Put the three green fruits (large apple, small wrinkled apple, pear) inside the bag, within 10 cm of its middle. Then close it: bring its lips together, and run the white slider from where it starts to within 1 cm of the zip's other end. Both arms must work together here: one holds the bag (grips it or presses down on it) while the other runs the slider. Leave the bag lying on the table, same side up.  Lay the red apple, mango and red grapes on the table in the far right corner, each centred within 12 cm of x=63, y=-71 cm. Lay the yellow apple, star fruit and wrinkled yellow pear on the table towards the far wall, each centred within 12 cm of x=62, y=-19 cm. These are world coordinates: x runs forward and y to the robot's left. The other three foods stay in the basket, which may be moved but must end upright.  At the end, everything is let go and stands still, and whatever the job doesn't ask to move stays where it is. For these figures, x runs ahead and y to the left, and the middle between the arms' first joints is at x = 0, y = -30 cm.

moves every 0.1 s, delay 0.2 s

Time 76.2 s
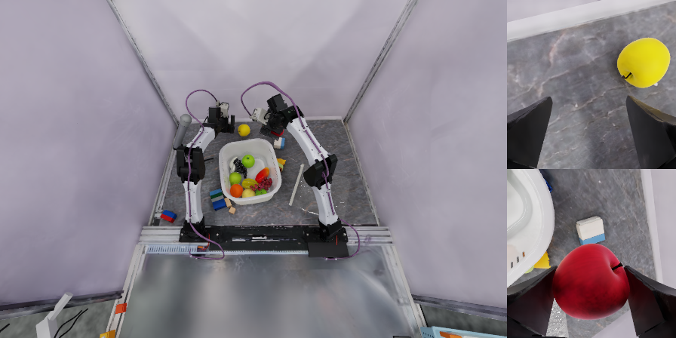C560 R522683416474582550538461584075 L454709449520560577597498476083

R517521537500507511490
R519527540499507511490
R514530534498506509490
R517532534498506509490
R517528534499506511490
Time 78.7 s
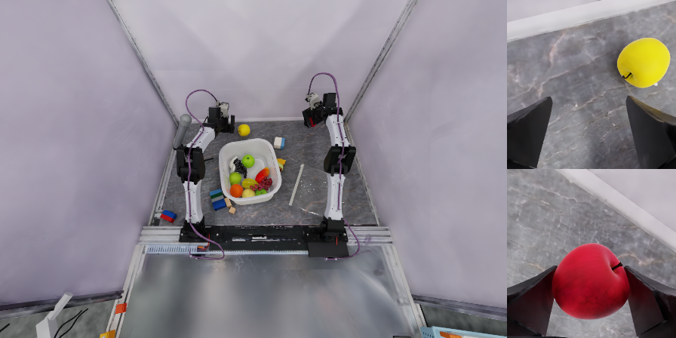C560 R580705454471567568586486550075 L454709449520560577597498476083

R533525522506505511490
R527523520505504509490
R529526519505504509490
R529528518506504509490
R532531517506504509490
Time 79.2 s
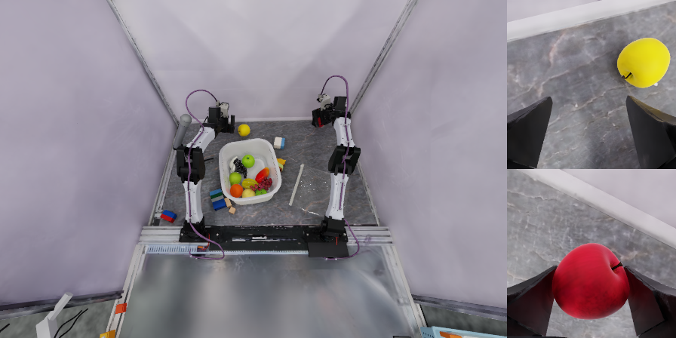C560 R594710458473563573591492541075 L454709449520560577597498476083

R524529515505503508490
R522541512503502507490
R517551509502501507490
R508551508502500506490
R502551507502499505490
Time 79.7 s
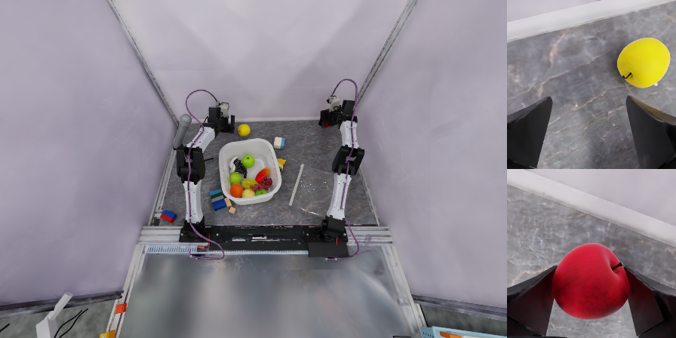C560 R606715461475557578594496533075 L454709449520560577597498476083

R498539507502498504514
R498527508503498503509
R498520507503498503509
R498519506502498503500
R497521504501498503500
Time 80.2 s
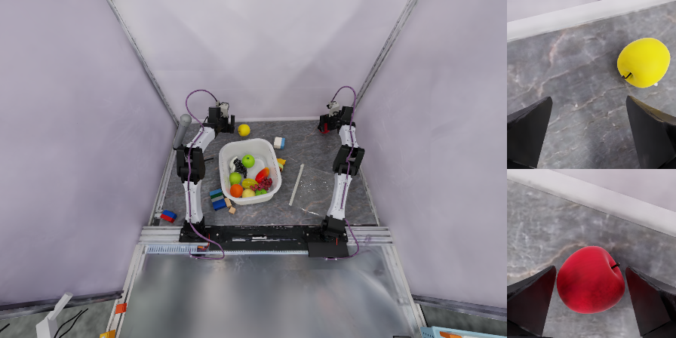C560 R607724462475556579595497532083 L454709449520560577597498476083

R497522502500498503500
R498521501499498503500
R499518500
R500510499
R503491495
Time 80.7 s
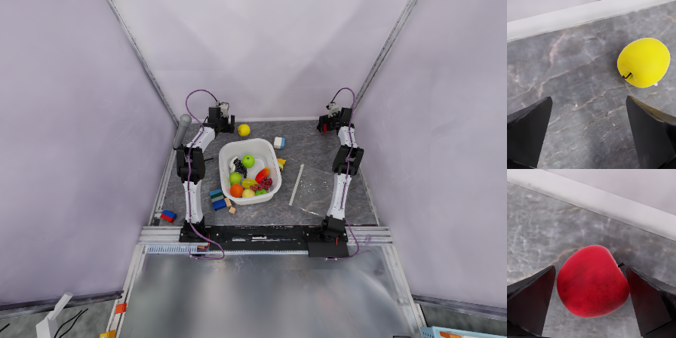C560 R606728463473555579594499533083 L454709449520560577597498476083

R505472490
R507459483
R509445477
R511429476503500498500
R511416476504500497500
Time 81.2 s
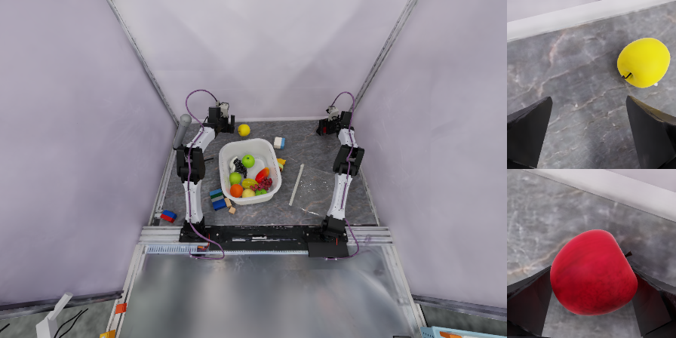C560 R607732460471557577594503534083 L454709449520560577597498476083

R506427482504499497500
R501447487503498497500
R496470490501498498500
R495486491499498498500
R495488492498498498500
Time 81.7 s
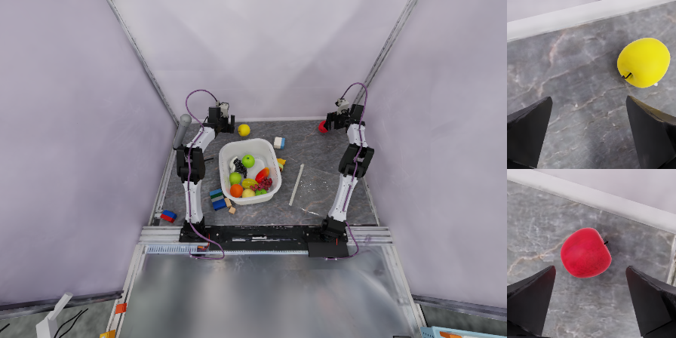C560 R612713455473553580595501532083 L454709449520560577597498476083

R496486493
R497483495
R499480498502499498500
R500479501504500498500
R501483502504500498500
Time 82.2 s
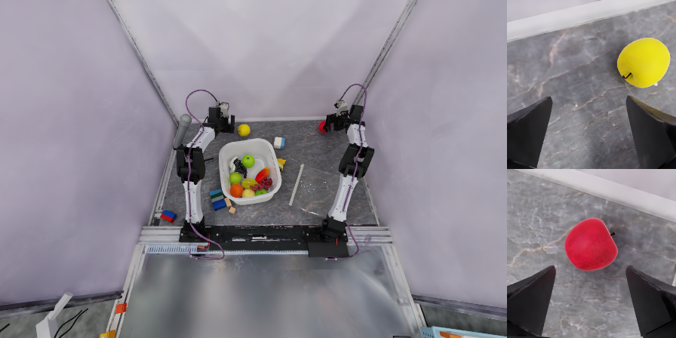C560 R611715452471557577594503533083 L454709449520560577597498476083

R501492503
R501502503
R501507503
R501507502
R501507502
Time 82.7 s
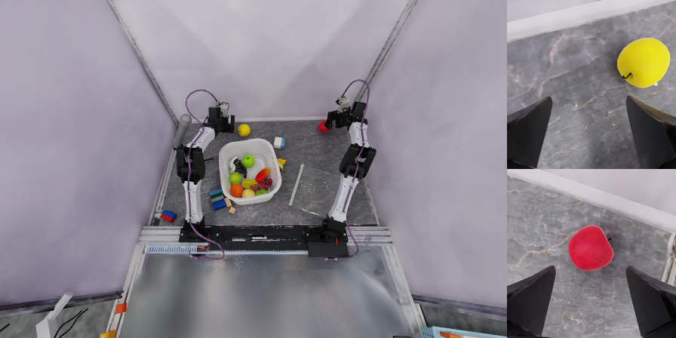C560 R611708452472555579594499534083 L454709449520560577597498476083

R501507502
R501507502
R501507502
R501508501
R501508501
R500508500
R500508500
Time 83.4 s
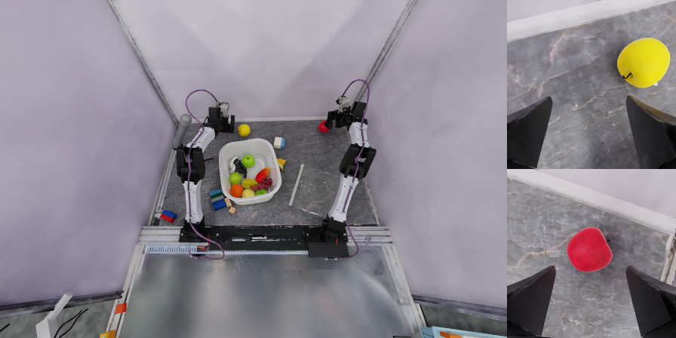C560 R611707453472554580594499534083 L454709449520560577597498476083

R500508500
R500507500
R500504500
hold
R500498500
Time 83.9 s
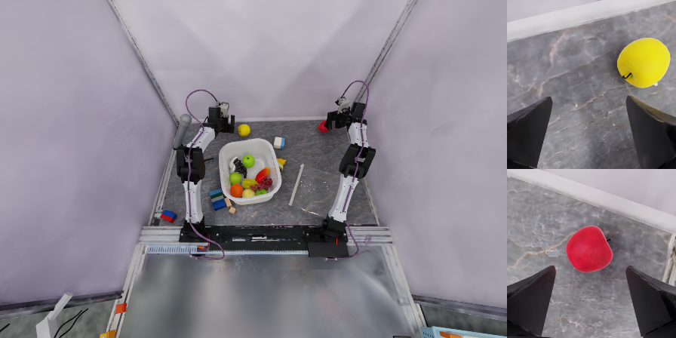C560 R611710453472555579594499534083 L454709449520560577597498476083

R500497500
R500497500
R487493493498501500500
R474489486495503500500
R462486480493504500500
R465479483495503500500
R464466482497503500500
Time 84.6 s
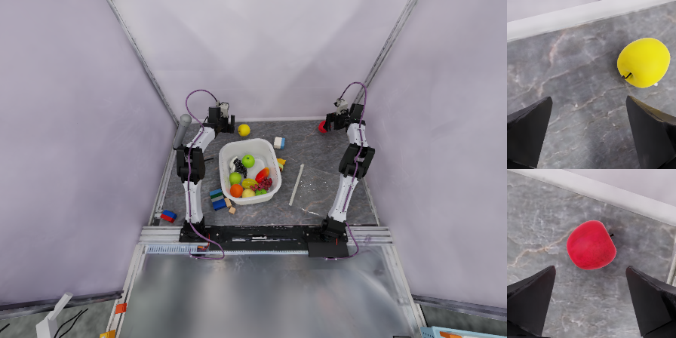C560 R609713451474558577595501532083 L454709449520560577597498476083

R468463479497504500500
R465469471494506500500
R474476475494505501500
R469478474494504501500
R468480473493505501500
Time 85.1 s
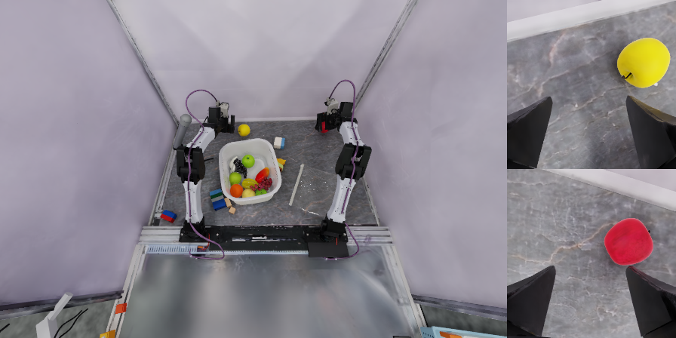C560 R595708446476563574595502530083 L454709449520560577597498476083

R465482466491506501500
R472481472493505501500
R470478472494504501500
R470479470494505501500
R467481465492506501500
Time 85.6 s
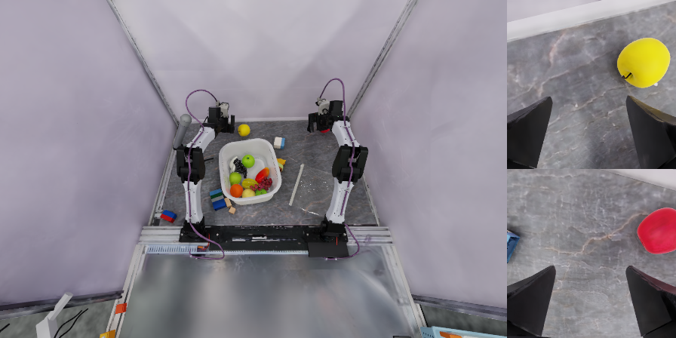C560 R582704440477568569596504528083 L454709449520560577597498476083

R473483469493505501500
R471481470493505501485
R472481469493506501485
R469481465491507500489
R475482470493505500500
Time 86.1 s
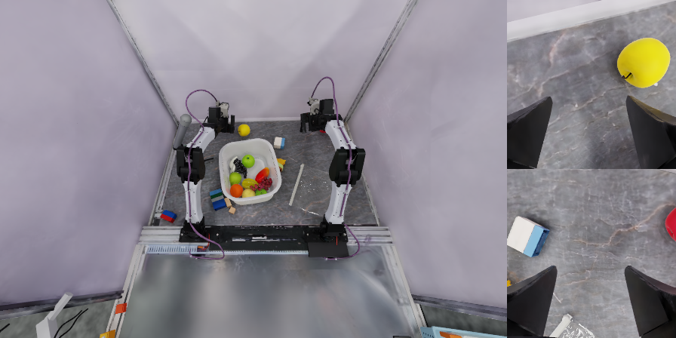C560 R570700433479573565597506525075 L454709449520560577597498476083

R473480469494505500500
R474478469495506500500
R470475467495507500500
R476476473497506500500
R473475473497506500500
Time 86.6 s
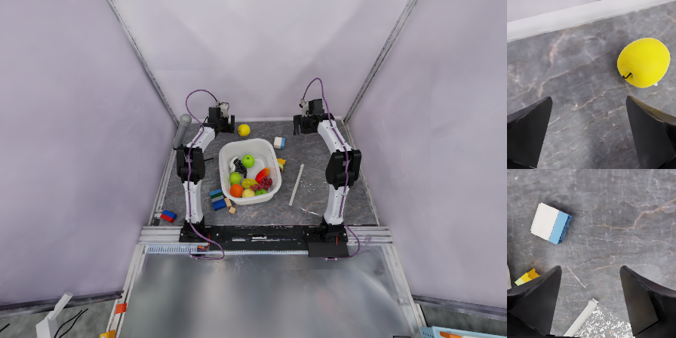C560 R558699425481578559598508520069 L454709449520560577597498476083

R474475473498508500500
R470474471497509499500
R477475475498507499500
R475474474499507500500
R478476474499508499500
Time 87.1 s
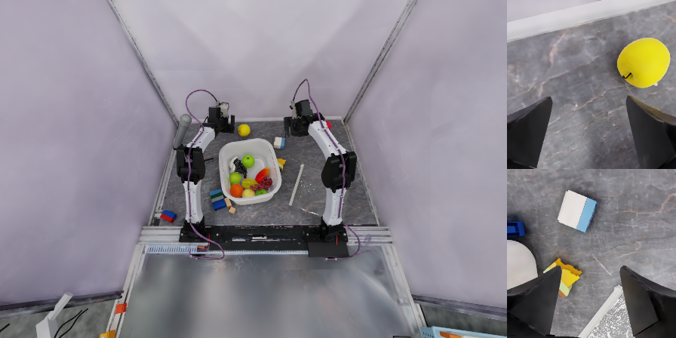C560 R545696418484582556598508516069 L454709449520560577597498476083

R474477471499509499500
R480477476500507499500
R476476475501507500500
R478478475501508499500
R474477473501510499500
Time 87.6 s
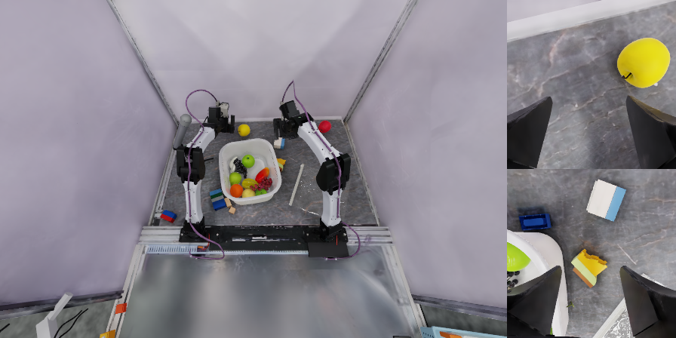C560 R531692411486583555599508513069 L454709449520560577597498476083

R481479477501508499500
R479483475501508499500
R481490474499509498500
R478491471499510498500
R483491477500509498500
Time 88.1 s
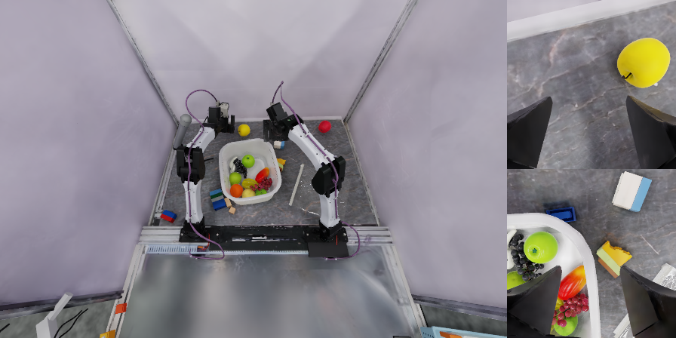C560 R519687404488582557599508509069 L454709449520560577597498476083

R482500474498509497500
R485508472496511495500
R481512469495512494500
R487511474496510494500
R490516471495510493500
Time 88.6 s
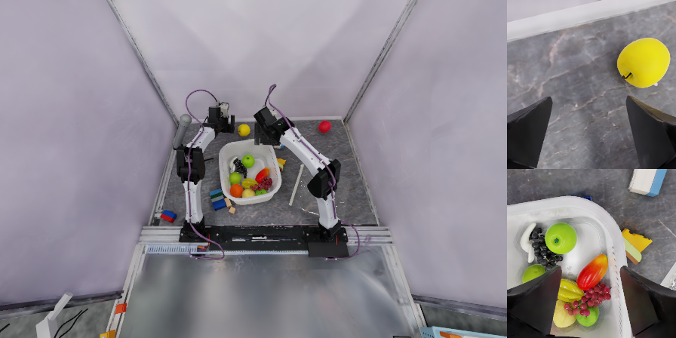C560 R508683396491581558600510502069 L454709449520560577597498476083

R496520470495512491500
R494523467494514490500
R497519474496512491500
R501525472494512489500
R509529472494514486500
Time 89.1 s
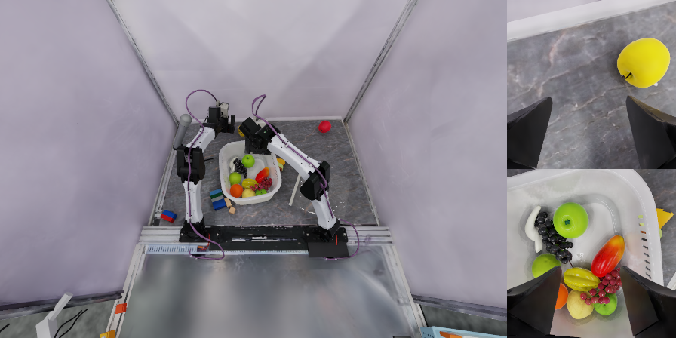C560 R498688385498584554600506494069 L454709449520560577597498476083

R512533470493515484500
R515540471493515482500
R517541472494513482500
R521537477496512483500
R523531482497511483500
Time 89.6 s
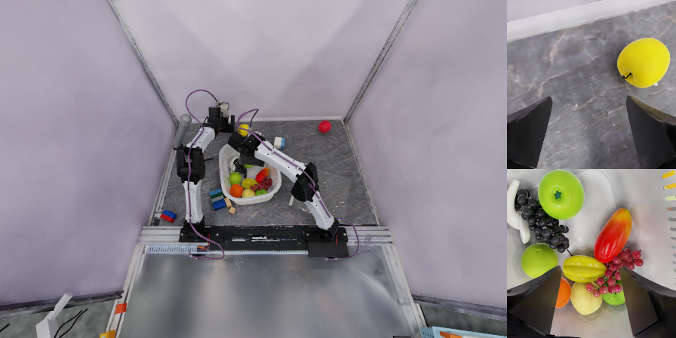C560 R494700375512588546598495483069 L454709449520560577597498476083

R524527488498509485500
R524524493499506487500
R524520496499504488500
R522515498500503490500
R518509502502503493500
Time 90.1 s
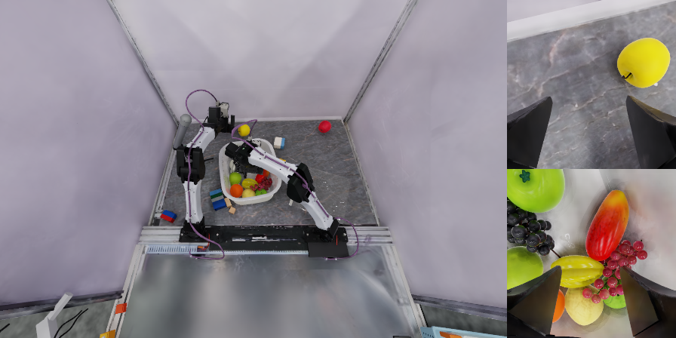C560 R497711371525588541596485475069 L454709449520560577597498476083

R518510502502503493500
R518509502502503493500
R517506502502502493500
R517504502502502493500
R517502501502502493500
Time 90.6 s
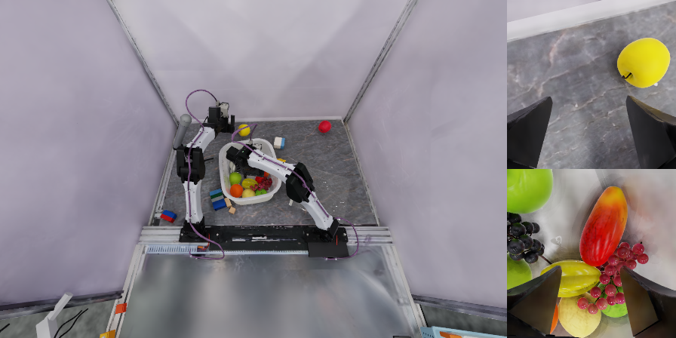C560 R498716370527588540595482474069 L454709449520560577597498476083

R517501501502502493500
R517500501501502493500
R517499501501502493500
R517499500501502493500
R518499500501502493500
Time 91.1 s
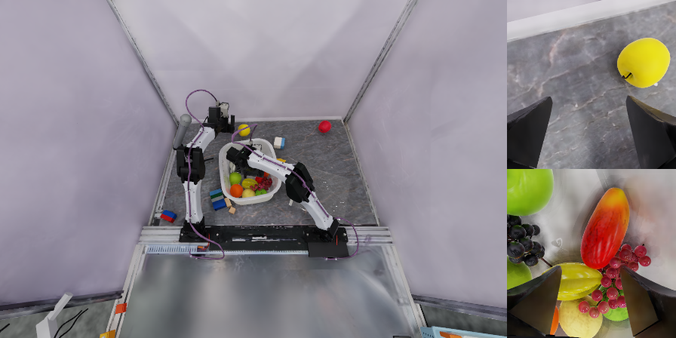C560 R498717370527587540595482474069 L454709449520560577597498476083

R517500500501502494500
R514499499500502495500
R510496499500501497500
R504494499
R501495498
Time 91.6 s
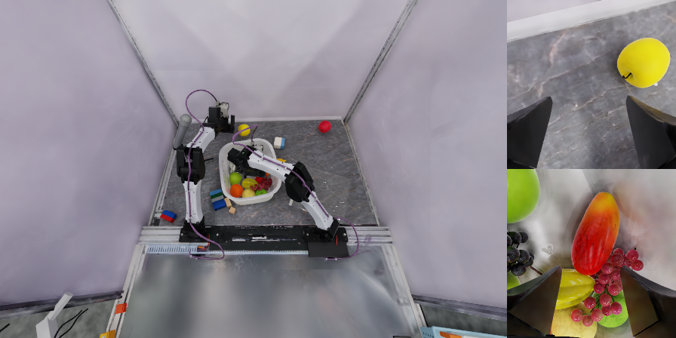C560 R501718371533585540593477472069 L454709449520560577597498476084

R499495498
R498495499
R498495499
R498495499
R498496500
R498497500
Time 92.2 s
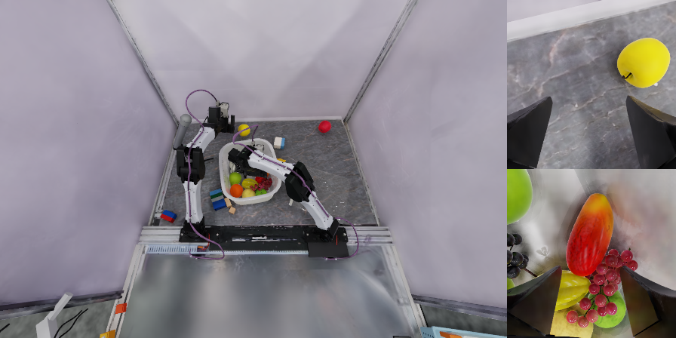C560 R503718371534585540593476472069 L454709449520560577597498476084

hold
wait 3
R503513505500500499500
R507522510501500499500
R507524510
R507524514
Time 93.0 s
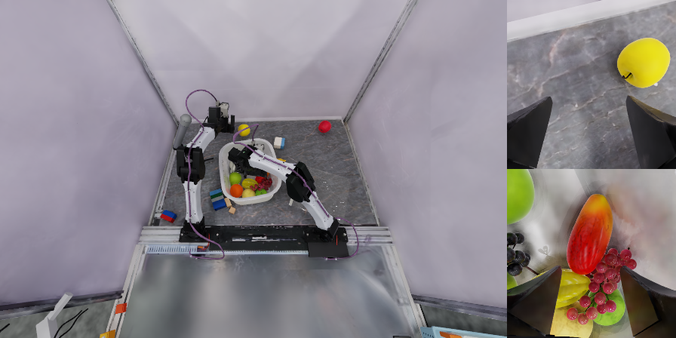C560 R503717371534585540593476472069 L454709449520560577597498476084

R503518517503499501500
R502516517503499501500
R503515515503498501500
R504515513
R504515511
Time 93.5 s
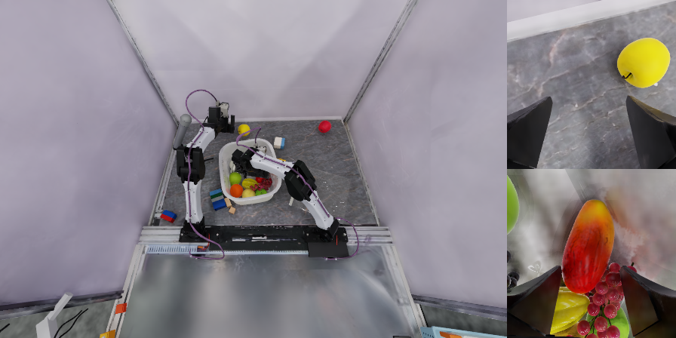C560 R506725373535585539592476470069 L454709449520560577597498476084

R501510511
R501509511
R502509510
R503511509
R503509508
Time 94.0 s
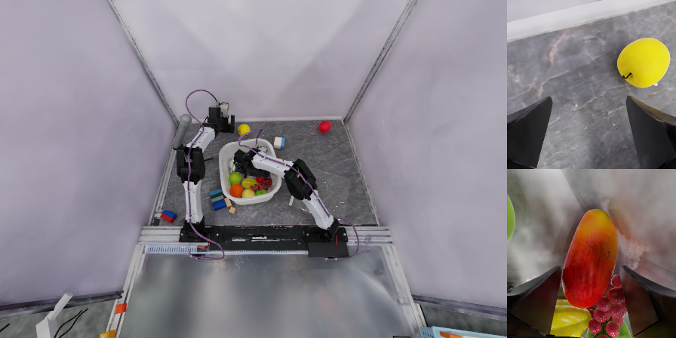C560 R507729375534585540593477470069 L454709449520560577597498476084

R501506507
R501505506
R501505505
R502505505
R502505505
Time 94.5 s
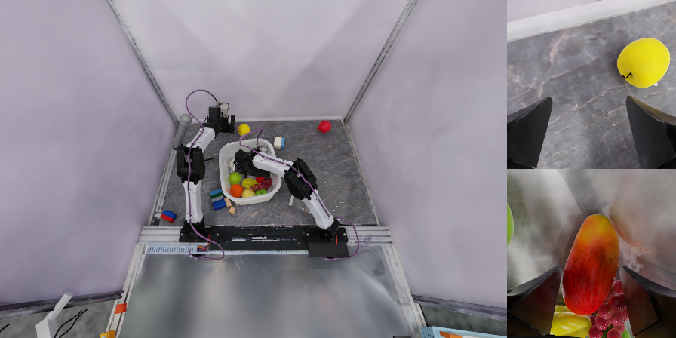C560 R507730376534585541593477471069 L454709449520560577597498476084

R502504504
R501503503
R501503502
R501503501
R501503500
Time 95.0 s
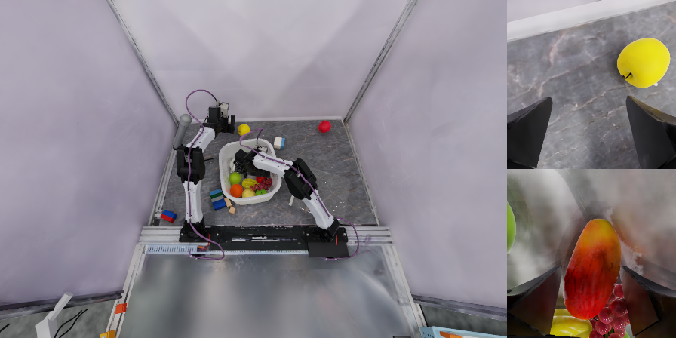C560 R507730377533584542593477471069 L454709449520560577597498476084

R501503499
R501503499
R501503499
R501503499
R501503499
R501503499
R501502499
R501502499
R501502499
R501502499
R501502499
R501502499
R501502499
R501502499
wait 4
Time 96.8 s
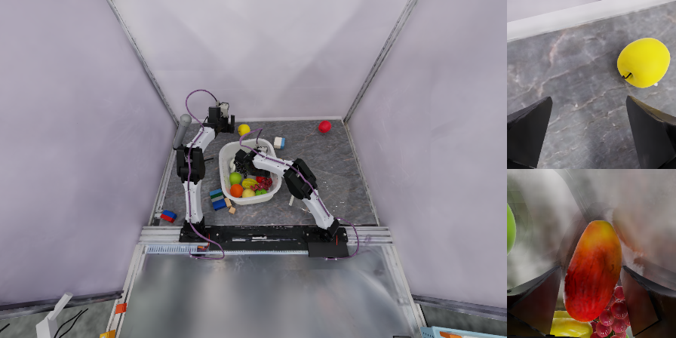C560 R508731378534584542593477472069 L454709449520560577597498476084

R500500500499501500460
R500500500499500500460
R500500499499500500460
R499499499500500500460
R499499499500500500460
R499499499500500500460
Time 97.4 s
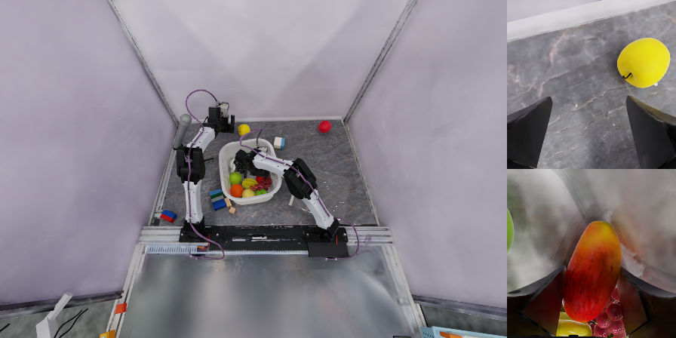C560 R508731378534584542593476471057 L454709449520560577597498476084

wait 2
R497483497
R495466494
R493452492
R492444491
R492444491501499502490
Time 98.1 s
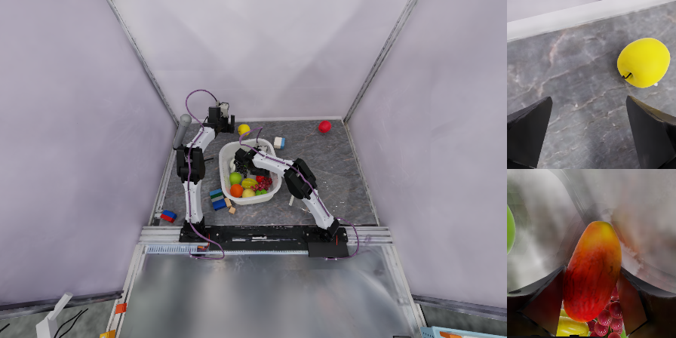C560 R508727378535584541593476471057 L454709449520560577597498476084

R492445491502498503490
R492443496505495506490
R491438501508493508490
R492450502507494507490
R493457501506494507490
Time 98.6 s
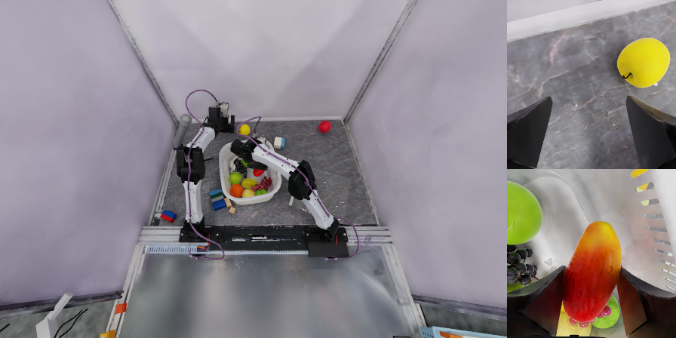C560 R505710378532584544593479471057 L454709449520560577597498476084

R495467499505496506490
R497474497504496504490
R496476497504497505490
R496476498505497505490
R495477499505498505490
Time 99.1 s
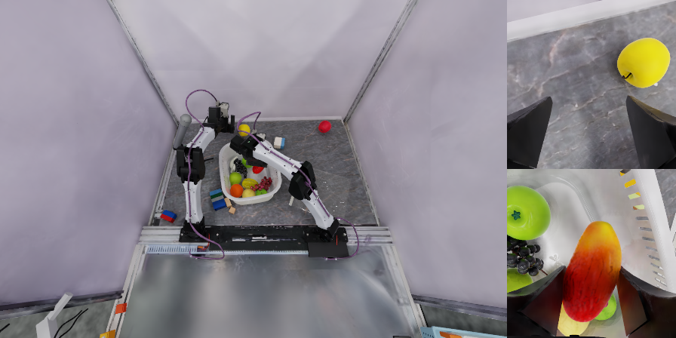C560 R504704379529584546595481473057 L454709449520560577597498476084

R496483499504498504490
R497494501502499502490
R498502503
R499506503
R499506502
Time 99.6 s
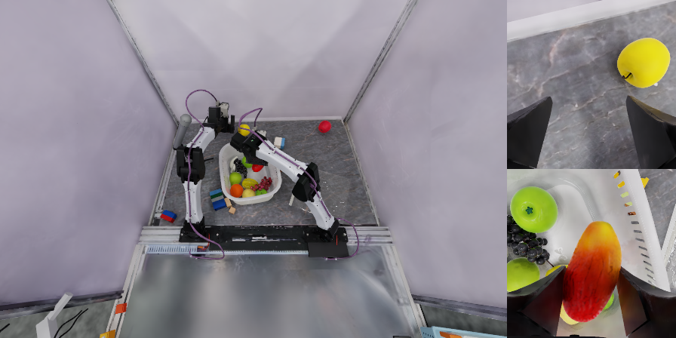C560 R503697377524583550596487475057 L454709449520560577597498476084

R499506502
R499506502
R499506502
R499506502
R499506502
R500506502
R500505501
R500502501
hold
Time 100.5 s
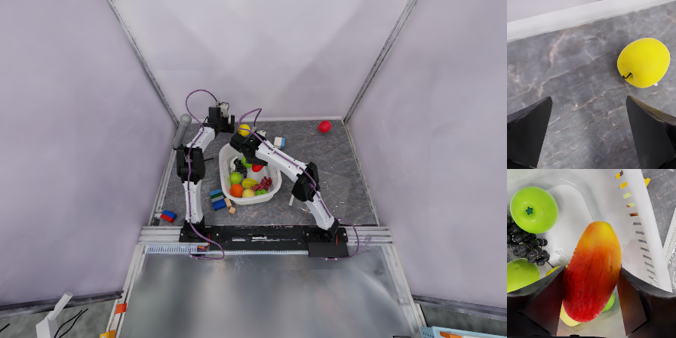C560 R503698378525583550596486476057 L454709449520560577597498476084

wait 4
R508478506504498502490
R516457513508496505490
R526452519508496505490
R536449524508497506490
R542454526507499506490
R531469517504498504490
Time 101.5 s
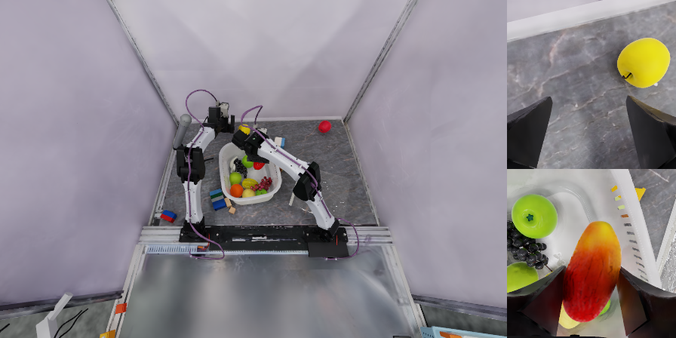C560 R506694381523582552597487477057 L454709449520560577597498476084

R529483515501498502490
R528492514499498502490
R533495516497499503490
R527491512498499505490
R528489513499500506490
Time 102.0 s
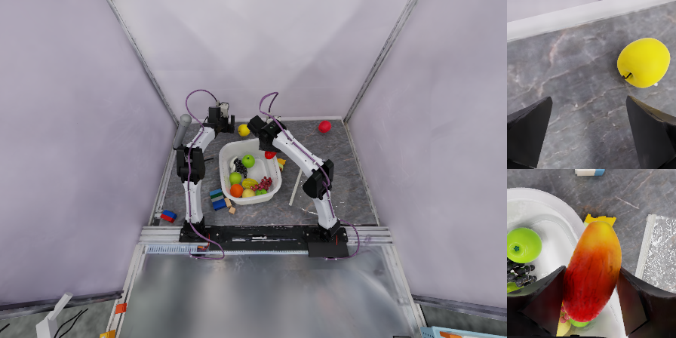C560 R521687390525580554596488474057 L454709449520560577597498476084

R527490511500499506490
R529493512499498506490
R522493510500498507490
R525494513500499507490
R525496514501498507490
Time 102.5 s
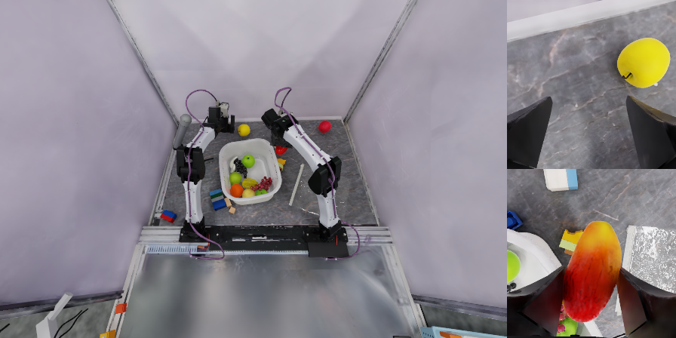C560 R535689397528582549594486470057 L454709449520560577597498476084

R528498515501498507490
R520495512502497506490
R522495514503498506490
R522497515504498506490
R526502517504498506490
